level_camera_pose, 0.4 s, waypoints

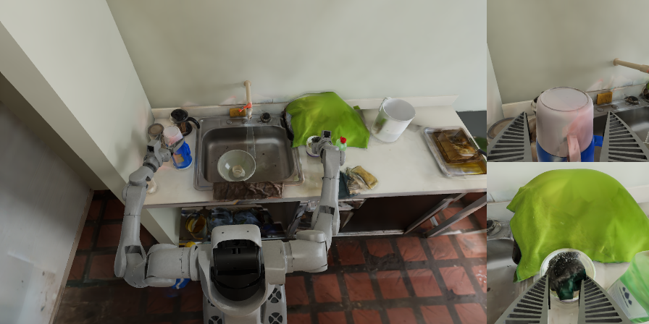R 396 1209 923, 10 70 70, 99 1 -15, 47. L -396 1082 884, 23 25 94, 97 0 -23, 118. Camera 1342, -2 83 56, 100 2 0
R599802481510570570599501485047 L401771471523525594597500477118

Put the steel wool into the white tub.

R600806485512577563598501480044 L401771472522526594597500477120
